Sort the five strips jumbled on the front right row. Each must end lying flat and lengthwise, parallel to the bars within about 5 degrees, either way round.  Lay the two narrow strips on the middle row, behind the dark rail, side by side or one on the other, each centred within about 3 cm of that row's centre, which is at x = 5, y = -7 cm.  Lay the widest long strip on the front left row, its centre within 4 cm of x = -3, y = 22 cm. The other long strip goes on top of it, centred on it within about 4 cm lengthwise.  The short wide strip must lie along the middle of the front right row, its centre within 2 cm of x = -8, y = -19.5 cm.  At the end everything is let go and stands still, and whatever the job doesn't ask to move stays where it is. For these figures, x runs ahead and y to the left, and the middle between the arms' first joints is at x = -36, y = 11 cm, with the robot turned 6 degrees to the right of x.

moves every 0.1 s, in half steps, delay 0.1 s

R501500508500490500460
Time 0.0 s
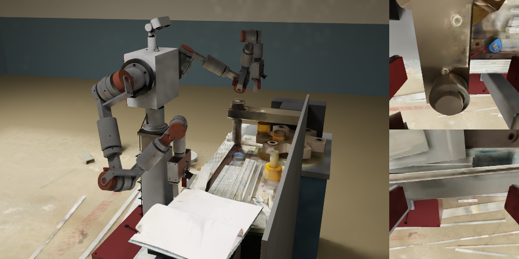C520 R484699605501600501466501406085e429681594 L588634784502600497467498406084e574622833

R497504516499480503460
R500506530498446501473
R503508539500414500489e503476454
R502508540499404503495e508468444
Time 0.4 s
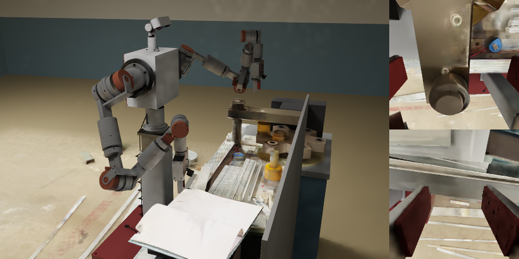C520 R485699610501600501498501400042e430680592 L588634784502600497467498406084e574622833

R502506535496400501500
R501506538498398501500
R503506537498400501500
R503506539498410501500
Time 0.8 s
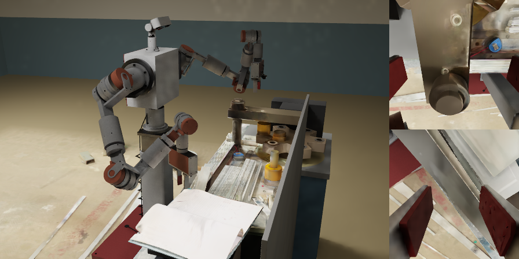C520 R487700619501600501570501429039e434674583 L588635784502600497467498406084e574622833

R502506540498416501500e531476478
R501504527500448500500e522482484
R501504515498478501500
R498506505498490501500
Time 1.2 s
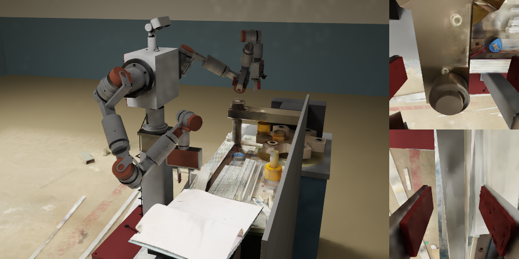C520 R488700627501600501596500474039e440670579 L588635784502600497467498406084e574622833

R496504499
R495504498
R497504497
R497504497
R495504498
R497502499
hold
R498510501
R498518501
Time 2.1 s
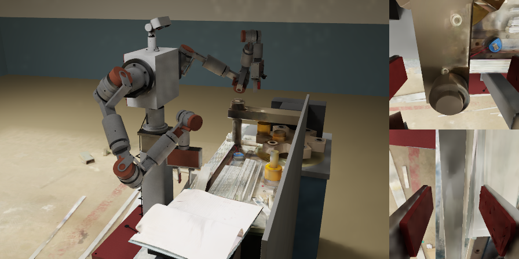C520 R488701627501600501597499475039e440670579 L588635784502600497467498406084e574622833

R497534499
R497546499500496500500
R496544501
R496536501
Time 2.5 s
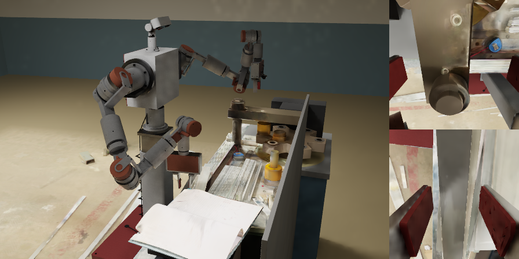C520 R488709627502600501597499477039e435671578 L588635784502600497467498406084e574622833

R497520499
R499508498
R500504500
hold
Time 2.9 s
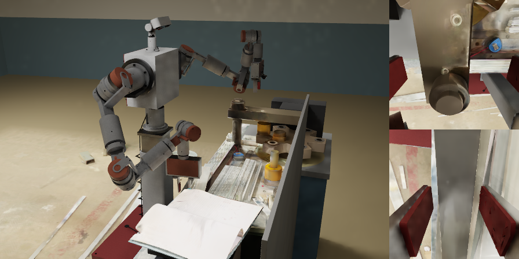C520 R488712627501600501597499477039e433672578 L588635784502600497467498406084e574622833

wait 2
R500502500
R500504500
R500504500
R500504500
R500504500
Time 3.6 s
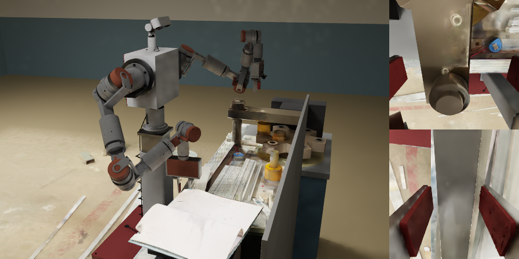C520 R488713627501600501597499477039e432672578 L588635784502600497467498406084e574622833

R500504500
R500504500
R500504500
R500506500
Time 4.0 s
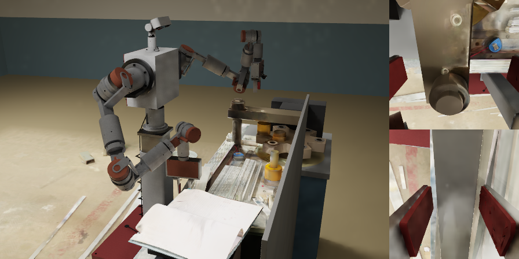C520 R488714627501600501597499477039e432672578 L588635784502600497467498406084e574622833

R500506500
R500500500
hold
hold
R498498501
R498496501
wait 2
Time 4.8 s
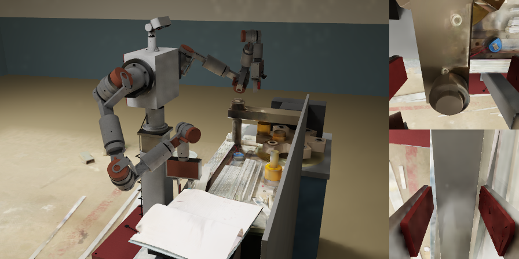C520 R488714627501600501597499477038e432672578 L588635784502600497467498406084e574622833

R499498498
R501498496
R501500497500502500462
R500500500500502500462
R500500500500500500471
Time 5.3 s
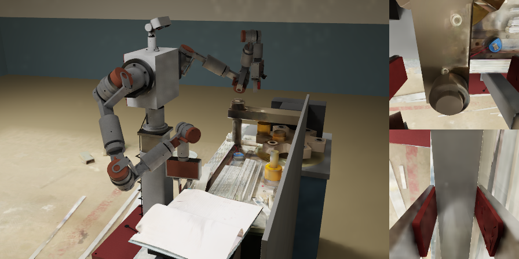C520 R488714627501600501597499477029e432672578 L588635784502600497467498406084e574622833

R500498500500500500471
R500498500500500500472
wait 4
R500494500
R500490500
R526478518
R551468537
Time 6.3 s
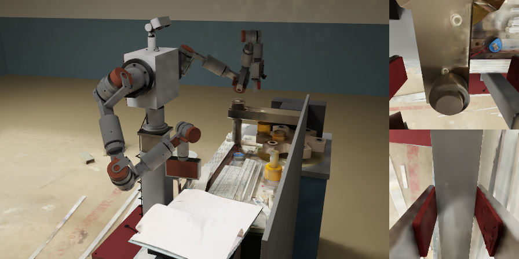C520 R488713627500600500597500476029e434672580 L588635784502600497467498406084e574622833

R582478562500502500490
R602492578500506500490
R609498586500506500490
R609498586500506500490
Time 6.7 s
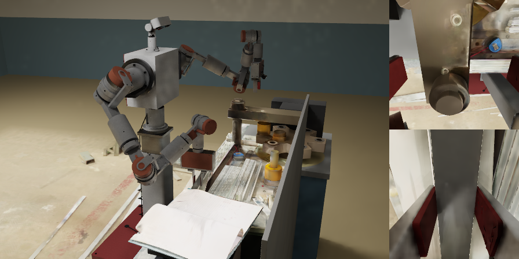C520 R506709641500600501596500473029e454672592 L588635784502600497467498406084e574622833

R608498587502506499490
R609498584502508499490
R590518568
R573534557499502498490
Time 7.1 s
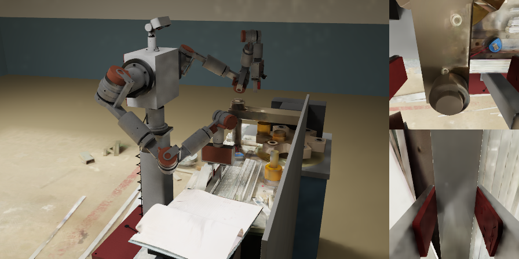C520 R529710658500600501595501468029e472668608 L588635784502600497467498406084e574622833

R539534533e512506545
R510532509e492516524
R503520501
R498510501
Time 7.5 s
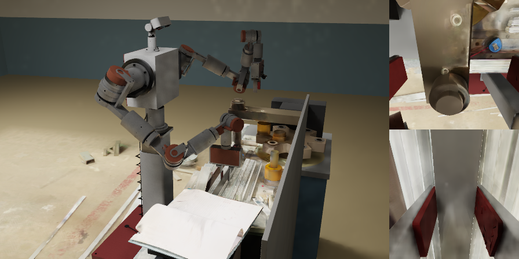C520 R536716663501600501594500467029e476668616 L588635784502600497467498406084e574622833

hold
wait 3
R502502499
R500504500
R500502500500500500514
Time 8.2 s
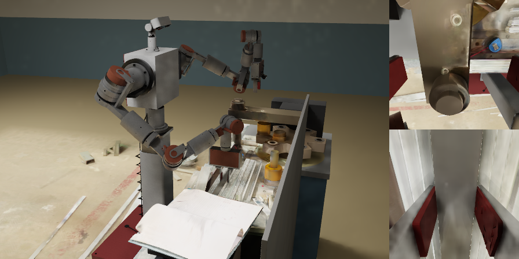C520 R536718664500600501594500467029e475669616 L588635784502600497467498406084e574622833

R500500500500500500512
R500500500500500500507
hold
hold
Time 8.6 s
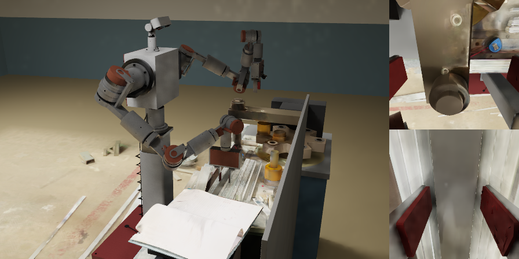C520 R536718664501600501594500467041e476669616 L588635784502600497467498406084e574622833

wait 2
R500494500
R500488500
R497470499500498500525
R495454498500496500525
R469454485500490500509
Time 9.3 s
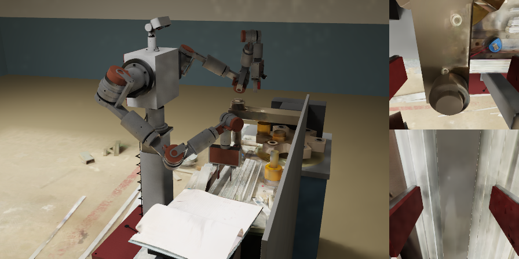C520 R535713663500600501595500468062e476668615 L588635784502600497467498406084e574622833

R442458474500484500500e476512475
R418480461500482500500e451526464
R401498455500482500500
R413504459500488500500
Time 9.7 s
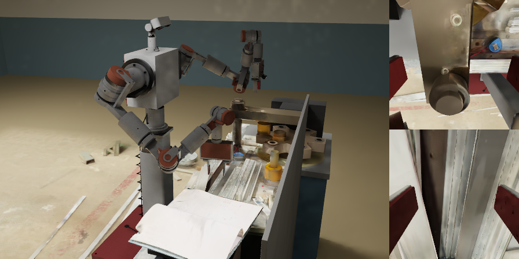C520 R522706657501600501598499479066e471670609 L588635784502600497467498406084e574622833

R428504466500492500500
R456504478
R479504488
R492502496
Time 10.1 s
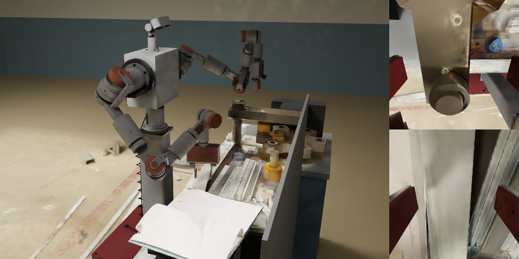C520 R509707651501600501599499485066e461674602 L588635784502600497467498406084e574622833

hold
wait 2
R498510501
R498518501
R496528499
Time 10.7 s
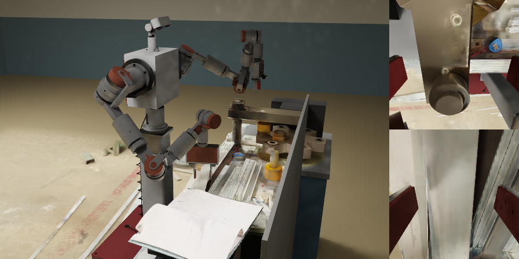C520 R509708651501600501599499485066e459675601 L588635784502600497467498406084e574622833

R494536500
R496526499
R498512501
R500504500498498501460
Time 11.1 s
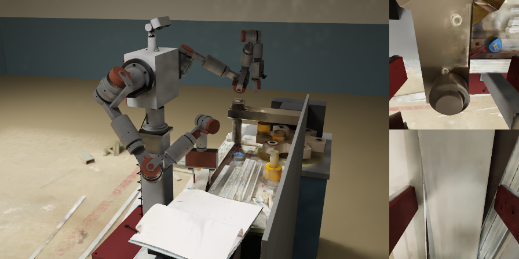C520 R508713651501600501599499485066e456676601 L588635784502600497467498406084e574622833

R500502500500498500460
R500498500500500500460
R500500500500500500460
R500498500500500500460
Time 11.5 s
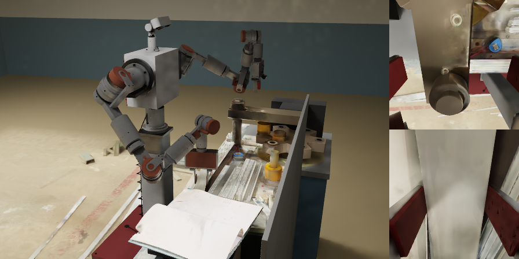C520 R507714651500600501599500485048e456676601 L588635784502600497467498406084e574622833

hold
R500496500
R500490500
R523478511500504500490
R546466522500506500490
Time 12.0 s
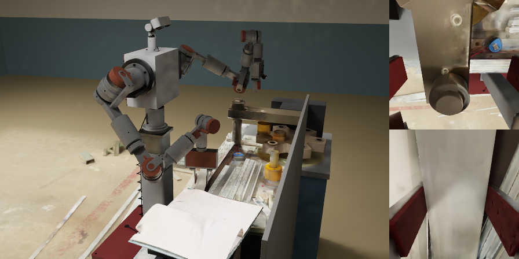C520 R508712651500600500599500485048e458675602 L588635784502600497467498406084e574622833

R580476535500514500490
R606490547500522500490
R605506550500520500490
R596516544500516500490
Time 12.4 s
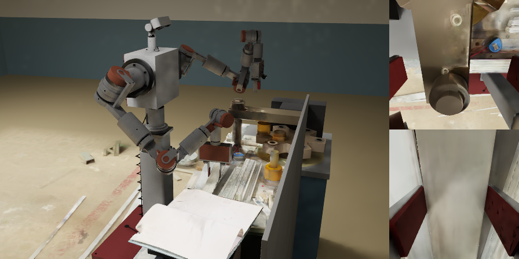C520 R529709661500600501596500471048e472670612 L588635784502600497467498406084e574622833

R556524527500510500490
R519528510
R503518503
R500508500
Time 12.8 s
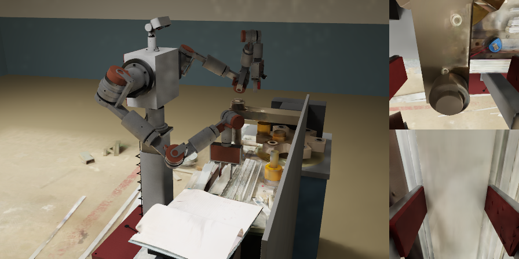C520 R537713664500600500594500467048e477668618 L588635784502600497467498406084e574622833

hold
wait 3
R500502500
R500504500
R500504500500500500514
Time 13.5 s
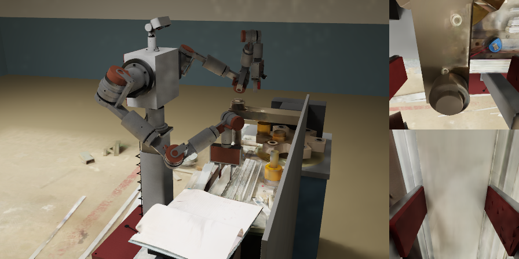C520 R537714664500600500594500467048e477668618 L588635784502600497467498406084e574622833

R500502500500500500512
R500500500500500500507
hold
hold
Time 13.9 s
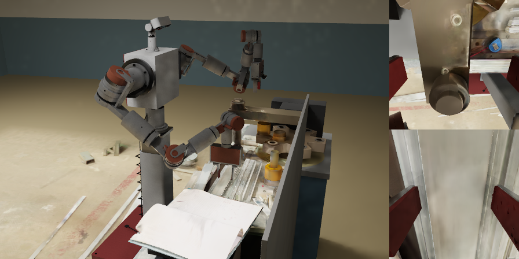C520 R537714664501600500594500467060e477668618 L588635784502600497467498406084e574622833

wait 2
R500494500
R500488500
R496472506511498496500
R490456514523496494500
R467464537543494489500
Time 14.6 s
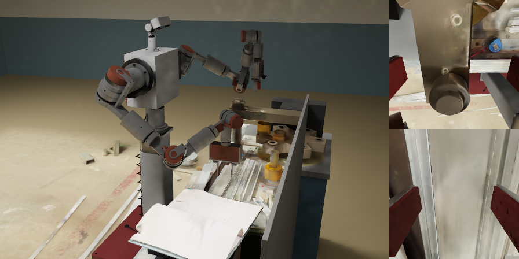C520 R536708666503600509595500468060e472671616 L588635784502600497467498406084e574622833

R447476559560492483500
R434492566566490483500
R433502569564490483500
R437506563551494488500e372556516
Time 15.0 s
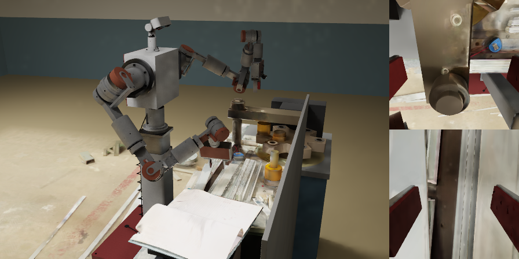C520 R524705680513583554597500477060e452682613 L588635784502600497467498406084e574622833

R442506553540496492500e394540525
R463506534522498496500
R484502514508500499500
R494500506
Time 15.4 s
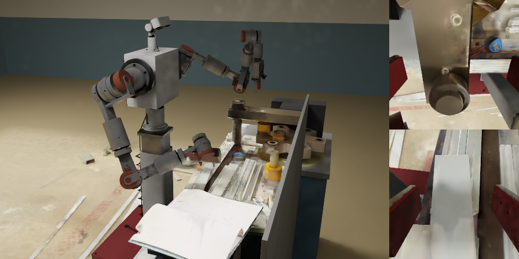C520 R516706687515572568598500479060e435688615 L588635784502600497467498406084e574622833

hold
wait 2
R497510503
R493520505
R494530502
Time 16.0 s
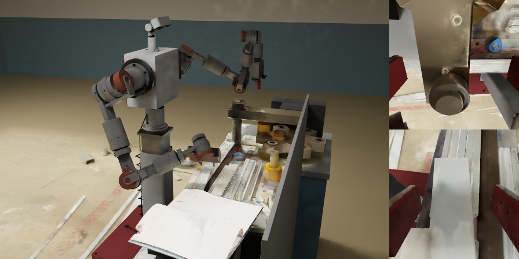C520 R515706688516571569598499479060e434689615 L588635784502600497467498406084e574622833

R496536501498498501500
R498526501
R500512500
R500504500500500500460
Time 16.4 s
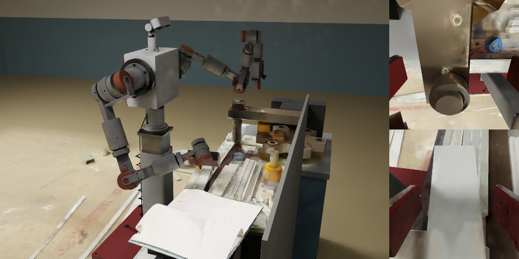C520 R515712688515571569598499480060e432689616 L588635784502600497467498406084e574622833

R500500500500500500460
R500500500500500500460
R500502500500500500476
R500500500500500500494
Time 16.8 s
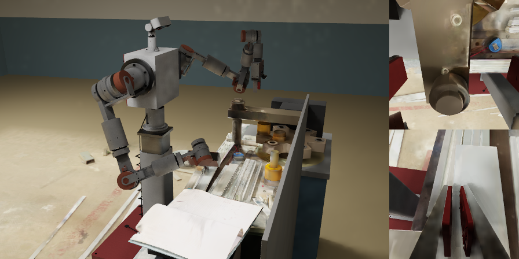C520 R515712689515571569598499480000e432689616 L588635784502600497467498406084e574622833

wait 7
R500496500
R500490500
R504474499502504499540
R506462498502508499540
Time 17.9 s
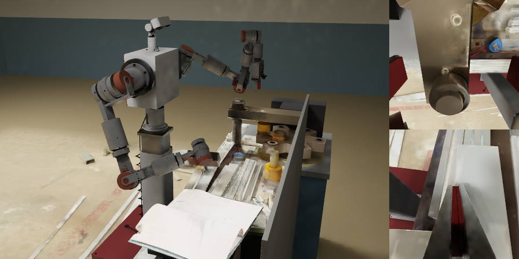C520 R515711689515571569598500479008e432689616 L588635784502600497467498406084e574622833

R523472494502508499540
R538486488502508499523
R529494492502506499510
R514500497
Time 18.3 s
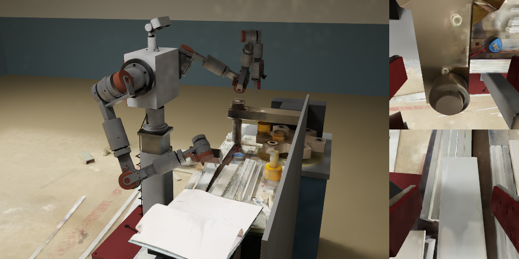C520 R519706687519570568597499474060e434689616 L588635784502600497467498406084e574622833

R506500498
hold
hold
hold
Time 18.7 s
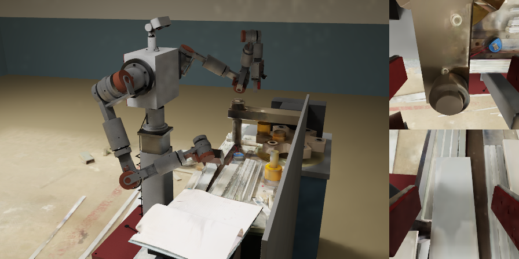C520 R520706686519570569596500473061e435689616 L588635784502600497467498406084e574622833

R499510503
R499518503
R499526503
R499532503
R499522503
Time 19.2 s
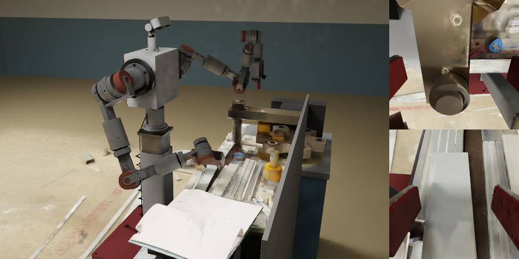C520 R521711687520570569596499473061e434689616 L588635784502600497467498406084e574622833

R498510501
hold
hold
hold
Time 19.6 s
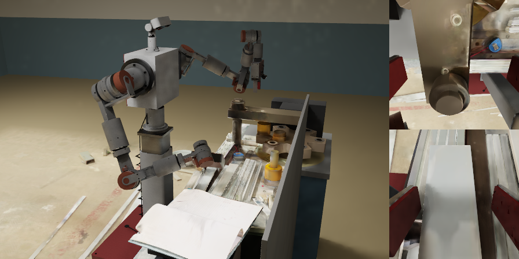C520 R521712687520570569596499473061e433689617 L588635784502600497467498406084e574622833

hold
R500502500
R500504500
R500504500
R500504500
R500504500
R500504500
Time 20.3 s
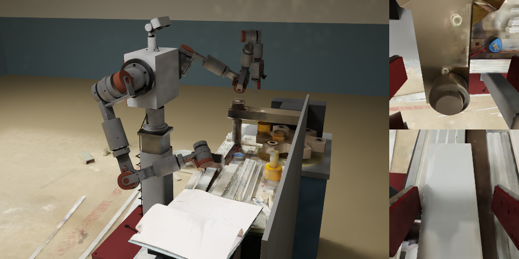C520 R521713687520570569596499473061e432690617 L588635784502600497467498406084e574622833

R498506501
R500506500
R500500500
R500500500
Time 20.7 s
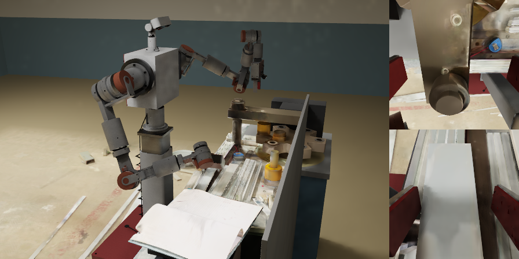C520 R521713687521569569596499472061e432690617 L588635784502600497467498406084e574622833

R500500500
R499498498
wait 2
R500500500
R501500502
R501498502502500499460
R500500500502500499460
R500500500500500500460
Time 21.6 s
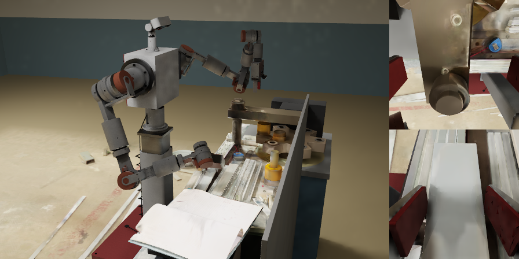C520 R521713687520569569596499473048e432690617 L588635784502600497467498406084e574622833

R500500500500500500460
R500500500500500500460
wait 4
R500494500
R500490500
R502492506
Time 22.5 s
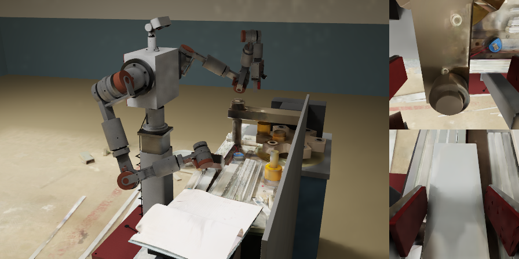C520 R521713687520570569596499473048e432690618 L588635784502600497467498406084e574622833

R504494511
R508496535
R516498556
R524498579500502500490
